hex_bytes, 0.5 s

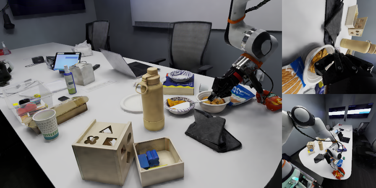R 278 407 753, -75 63 -21, -59 -78 -22, 4. Camera 491, -4 43 90, 100 9 0

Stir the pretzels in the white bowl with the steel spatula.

804A0967C8AE82E922FFA
